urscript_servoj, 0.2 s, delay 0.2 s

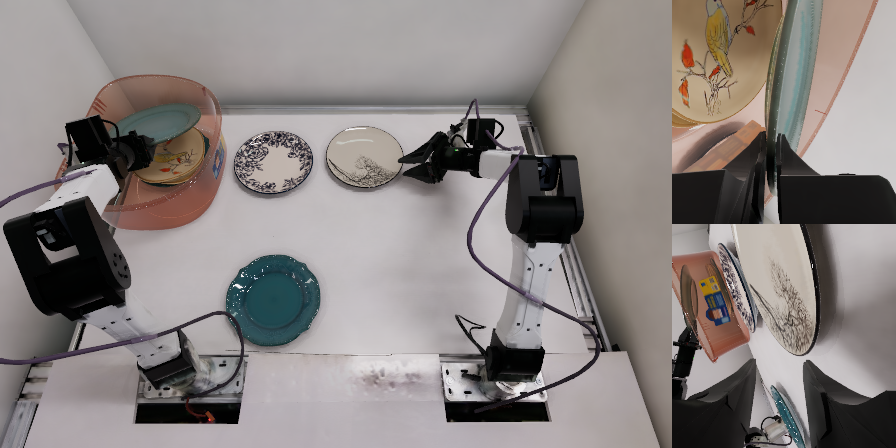R joints -1 131 84 0 -50 54, 507 -167 67, 46 75 -48, -28 -39 -88, 36. L joints 21 101 68 -3 8 -86, 485 451 171, 78 21 -59, 57 15 81, 6. Camera -109 11 854, 49 0 -87, 0 -100 0
servoj([-0.0259, 2.2894, 1.4747, 0.0065, -0.8807, 0.9363]) # right
rq_move(149) # right
servoj([0.3628, 1.7660, 1.1924, -0.0554, 0.1324, -1.5038]) # left
rq_move(238) # left

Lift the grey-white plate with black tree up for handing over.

servoj([-0.0212, 2.3237, 1.4624, 0.0645, -0.8760, 0.9417]) # right
rq_move(150) # right
servoj([0.3625, 1.7883, 1.1430, 0.0267, 0.1332, -1.5046]) # left
rq_move(254) # left
